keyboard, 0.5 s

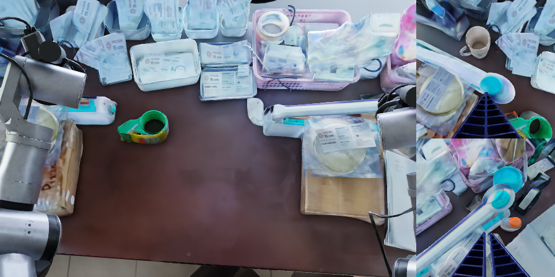R 461 812 367, 39 77 50, 79 0 -62, 9. L -355 804 447, -28 82 51, 89 2 46, 0. Camera 1028, 0 94 35, 100 0 0

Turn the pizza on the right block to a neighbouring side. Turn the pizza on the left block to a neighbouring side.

R> a54 f26 s36 k4 e4 j3 z21 L> a25 f10 s44 k2 q5 z30
